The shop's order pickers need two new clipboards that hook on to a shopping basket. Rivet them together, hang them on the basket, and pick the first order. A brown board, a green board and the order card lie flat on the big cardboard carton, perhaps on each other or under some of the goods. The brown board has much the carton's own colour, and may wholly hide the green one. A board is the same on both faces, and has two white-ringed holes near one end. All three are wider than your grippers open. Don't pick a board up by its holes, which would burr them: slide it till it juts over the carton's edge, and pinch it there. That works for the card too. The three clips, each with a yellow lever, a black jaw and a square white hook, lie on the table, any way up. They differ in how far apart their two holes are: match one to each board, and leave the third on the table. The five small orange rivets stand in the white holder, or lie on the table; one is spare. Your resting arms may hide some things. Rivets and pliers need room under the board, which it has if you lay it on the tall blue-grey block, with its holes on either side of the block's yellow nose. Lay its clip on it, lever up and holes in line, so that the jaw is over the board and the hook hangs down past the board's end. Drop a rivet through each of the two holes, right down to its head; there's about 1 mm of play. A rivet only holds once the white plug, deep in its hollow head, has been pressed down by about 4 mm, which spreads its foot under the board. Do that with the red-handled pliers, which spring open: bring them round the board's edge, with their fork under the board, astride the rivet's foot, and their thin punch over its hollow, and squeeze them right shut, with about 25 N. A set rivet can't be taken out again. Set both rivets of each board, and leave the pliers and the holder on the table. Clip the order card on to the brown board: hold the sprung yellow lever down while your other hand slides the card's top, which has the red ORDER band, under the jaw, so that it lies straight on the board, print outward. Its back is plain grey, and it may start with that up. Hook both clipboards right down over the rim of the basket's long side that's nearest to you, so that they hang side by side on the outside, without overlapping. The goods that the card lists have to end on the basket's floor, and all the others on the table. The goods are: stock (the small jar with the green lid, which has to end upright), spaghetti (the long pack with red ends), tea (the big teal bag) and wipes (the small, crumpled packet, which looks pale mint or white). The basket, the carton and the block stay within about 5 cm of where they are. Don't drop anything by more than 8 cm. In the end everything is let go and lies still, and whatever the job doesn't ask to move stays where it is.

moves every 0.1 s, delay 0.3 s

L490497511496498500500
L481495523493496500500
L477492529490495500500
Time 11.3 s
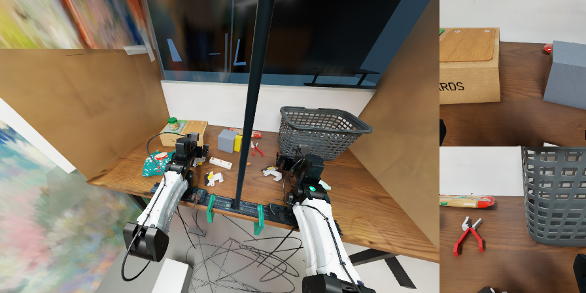C539 R591609371516516597599501483110 L470614396519524595598498481111

L480480530493498500500
L480472533496499500500
L479472534496499501500
L478473535496499501500
L476472537497498502500
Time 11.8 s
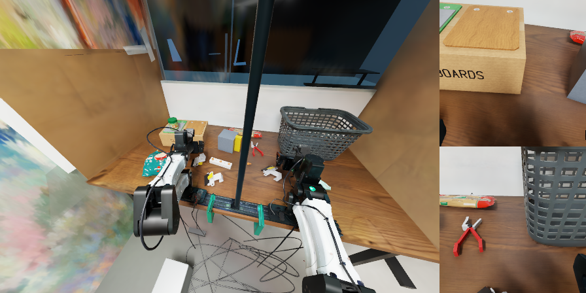C539 R591609371516516597599501483110 L460617405509540591600494493111

L475472537497497502500
L474473537496497502484
L472473537496496502484
L471473537496496502493
L471475537495495502500
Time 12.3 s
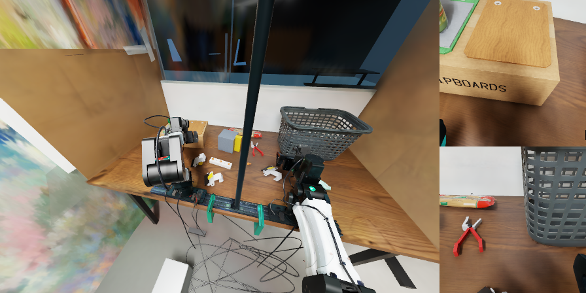C539 R591609371516516597599501483110 L450614418503554584600492501107

L469475537495494503500
L467475537496494503500
L465476537495493504500
L464477538495493504500
L465477537495493504500
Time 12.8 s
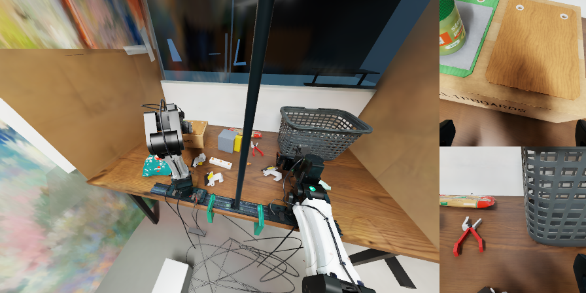C539 R591609371516516597599501483110 L441610431500565576599491508095

L464477537495493504500
L463477537494492504500
L465479535495493503500
L466480533496493503500
L468481530497493503500
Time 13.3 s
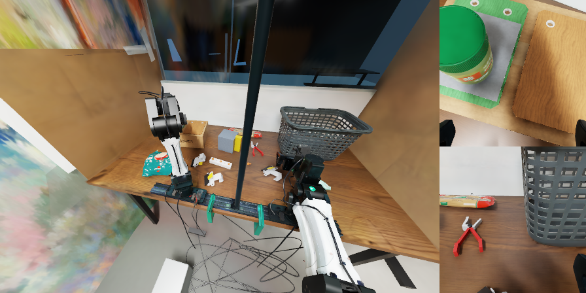C539 R591609371516516597599501483110 L430606444494576565598493517095

L470482528498493503500
L477485519500494503500
L480487516500495503500
L482488514499495502500
L481488516500495502500
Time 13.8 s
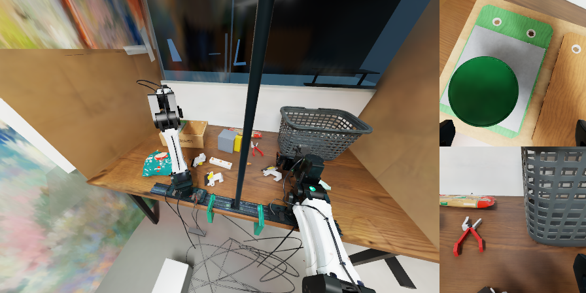C539 R591609371516516597599501483110 L421602455489582556597497524095

L482491514500496502500
L483491511500496502500
L484491511500496502500
L484491511501496501500
L484492511501496501500
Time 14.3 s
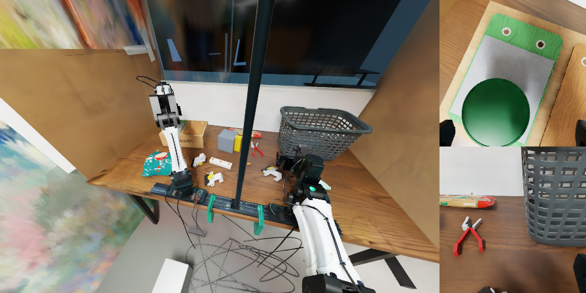C539 R591609371516516597599501483110 L417600459487585552596498527095

L486493509501496501500
L488493507501497502500
L490494505502498502500
L491494504502498502500
L491495503502498501500
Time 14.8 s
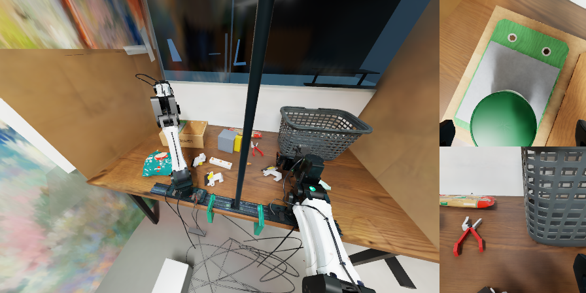C539 R591609371516516597599501483110 L414599462486586549596499529095

L491494503502498501500
L493496503
L495498502
hold
hold
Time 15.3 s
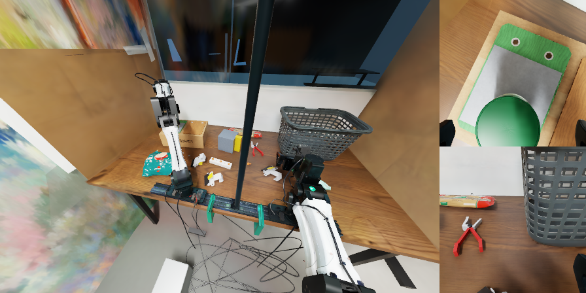C539 R591609371516516597599501483110 L413598463485585550595499530095

hold
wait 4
L502507491495500499500
L504513483491500497500
L504519481489500497500
L504521484490500497500
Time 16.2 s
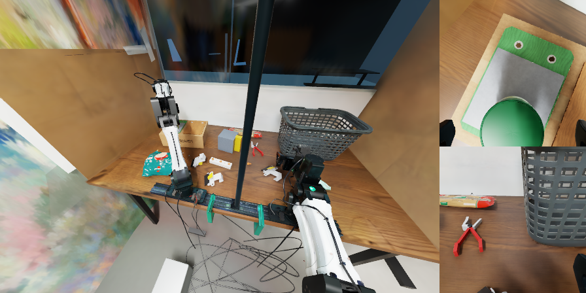C539 R591609371516516597599501483110 L412598463484585550595500531095

L504522488491501497500
L502523494493501498500
L501524498495501499500
L500523500496501499500
L500521501497501499500
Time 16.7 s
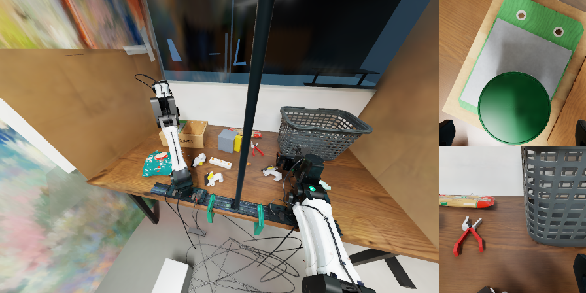C539 R591609371516516597599501483110 L414603457487591540595499532095

L500518500
L500517501498501500500
L500516503
L499515504499501500500
L499515504500501500500
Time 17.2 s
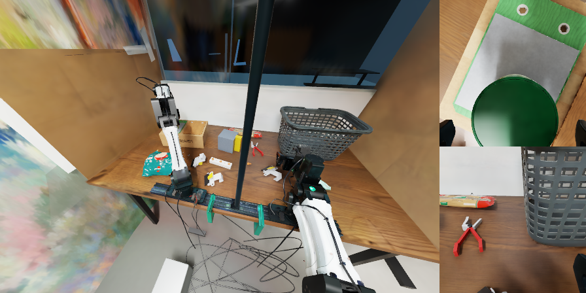C539 R591609371516516597599501483110 L413607458488591538595499532095

L500511502
L502511497
L503509496
L503509496
L502507497
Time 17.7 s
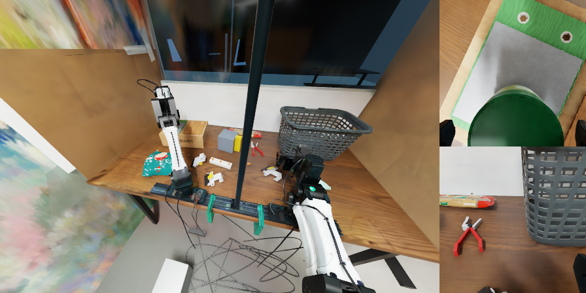C539 R591609371516516597599501483110 L412609461487591540595500532095

L502506497
L502503497
L502501498
L501498499
L501496500
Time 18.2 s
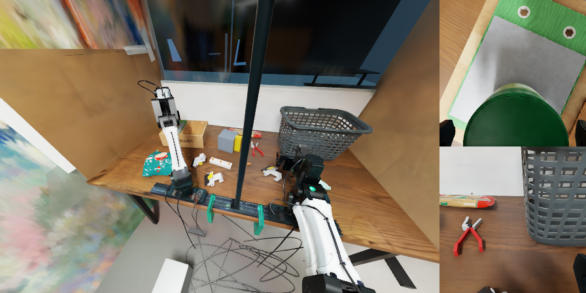C539 R591609371516516597599501483110 L412611460487591539595500532095

L501496500
L501495500
L500494500
L500494500
L500495500
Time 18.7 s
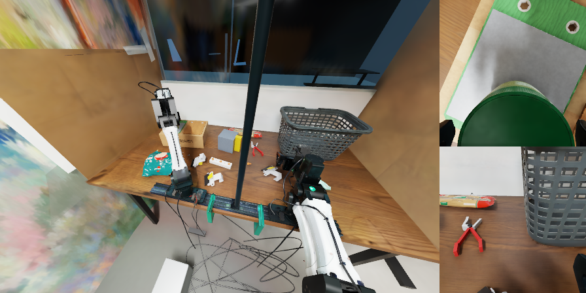C539 R591609371516516597599501483110 L412613460488592538595500532095

L500495500
L500495500
L500495500
L500496500
L500497500
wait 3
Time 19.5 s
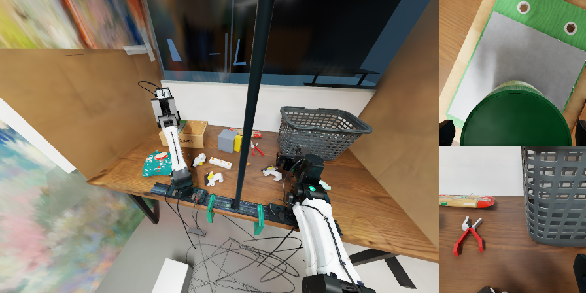C539 R591609371516516597599501483110 L412612460488591538595500531095

L500499500500500500460
L500500500500500500460
L500499501500500500481
L500500500500499501489
L499500500500499501489
L500500500500500500489
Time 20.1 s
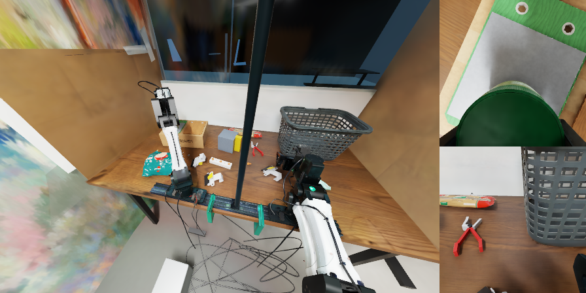C539 R591609371516516597599501483110 L413612460488591539595499531066

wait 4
L511487486497503499490
L522475471495506499490
L531474469498514500490
L534477477504521501490
L541489479504525501490
L546500479501528499490
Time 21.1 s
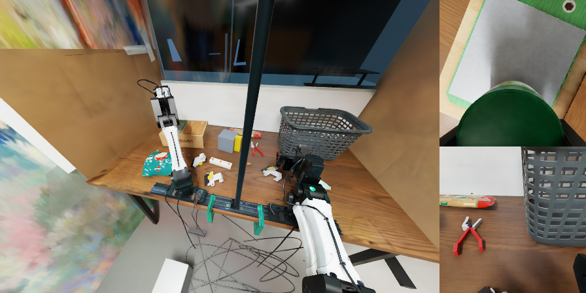C539 R591609371516516597599501483110 L415609453490594534596500529066

L539504484500523498490
L539504484501524498490
L541503482502526498490
L534502486501521498490
L536501487502523497490
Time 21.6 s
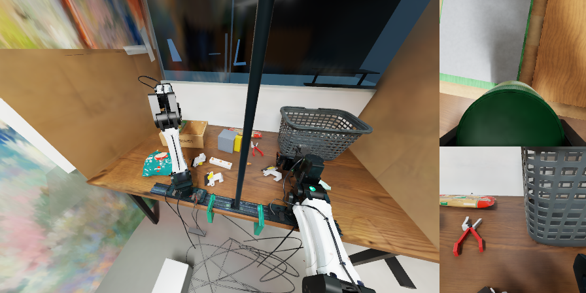C539 R591609371516516597599501483110 L426604443496593538600502505066

L539504483502525497490
L534505486501521497490
L537503485502522497490
L539505482501523497490
L538506481500521497490
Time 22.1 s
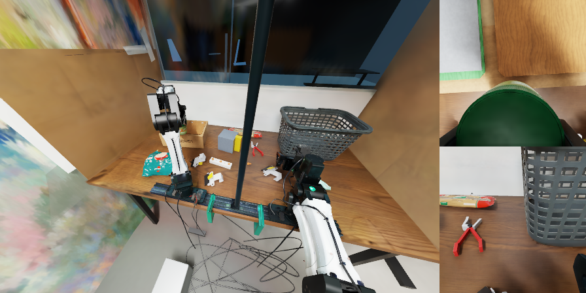C539 R591609371516516597599501483110 L437605435506593537598502480066

L540506480501522497490
L541508477500523496490
L537508479500521496490
L539508479500522496490
L541509476499524496490
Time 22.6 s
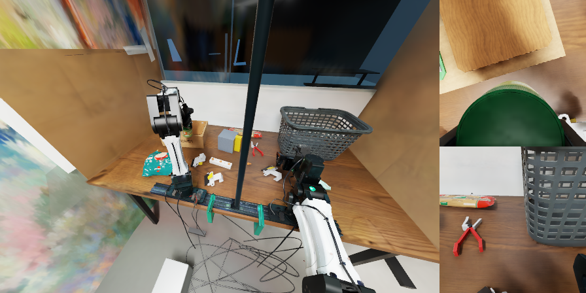C539 R591609371516516597599501483110 L448606427514592536591503458066

L538508478499522496490
L539509476499523496490
L540510473499524496490
L534509478499519496490
L535509478498520496490
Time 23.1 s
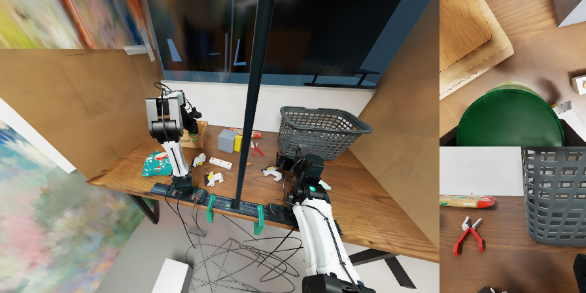C539 R591609371516516597599501483110 L459607418522592531577503437066

L538510475498521496490
L536511475497520495490
L537511473497520495490
L539511472498521496490
L537511473497520496490
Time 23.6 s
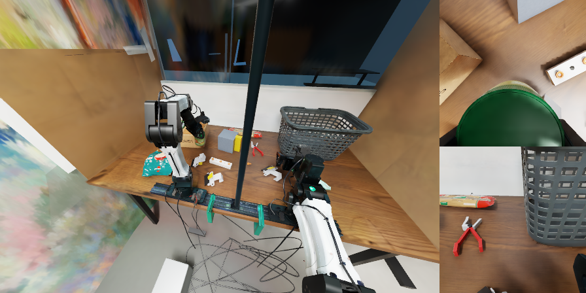C539 R591609371516516597599501483110 L470610410528593525560504420066

L537511473497520495490
L537512472497521495490
L535512473497519496490
L536511473498520496490
L538512472497521496490
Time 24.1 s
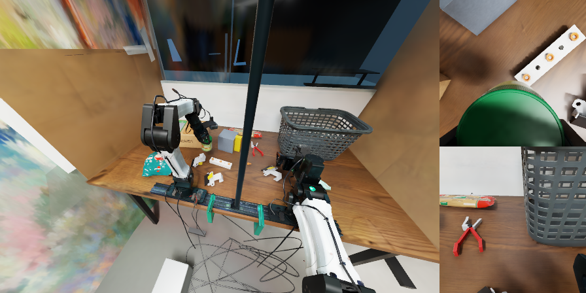C539 R591609371516516597599501483110 L482613400533593517539503408066

L534512473497519496490
L534513472496519496490
L536514470496520496490
L533513472496519496490
L533515470495519497490
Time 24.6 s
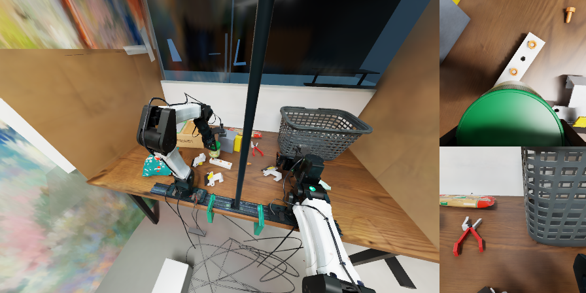C539 R591609371516516597599501483110 L494617391536593508515503401066

L534517468495519497490
L532517469495518498490
L531520468494518499490
L533522467493519499490
L529523469492518500490
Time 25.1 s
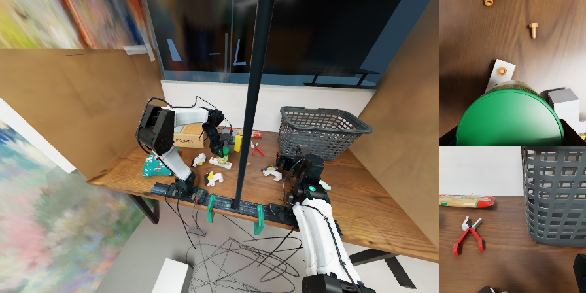C539 R591609371516516597599501483110 L506620382539592501490505401066

L524528467491517502490
L520532466491516503490
L517533466490515504490
L512531469490513504490
L508528477492509503490
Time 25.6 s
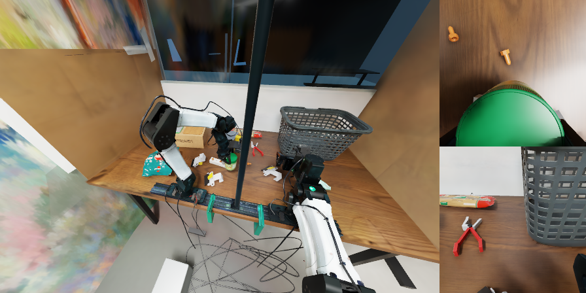C539 R591609371516516597599501483110 L517626374538592492469505405066

L504526482492506502490
L501525485492504502490
L501523485493504501490
L501518485493504501490
L502515487493504500490
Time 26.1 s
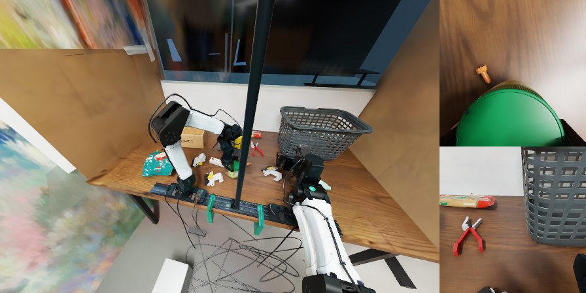C539 R591609371516516597599501483110 L521634368534593486459501409066

L505515489494503499490
L506515490495503499490
L505516490495503499490
L504515489494503500490
L502514488493503501490
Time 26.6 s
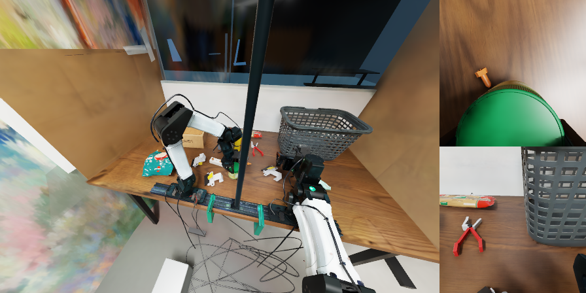C539 R591609371516516597599501483110 L522637369535593487458503409066

L501512487493503501490
L501511487493503501490
L501511487493503501490
L500511487493503501490
L500511487493503501490
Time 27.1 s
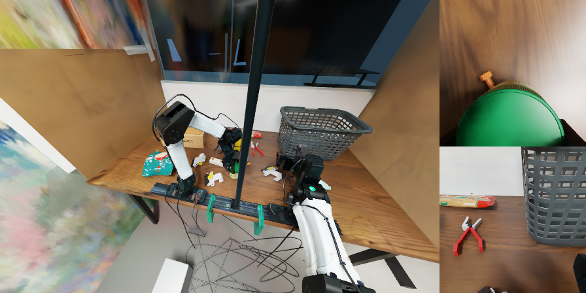C539 R591609371516516597599501483110 L523638370537592488458505410066

L500508488494503501490
L501504492496502500490
L501501496
L500501498
hold
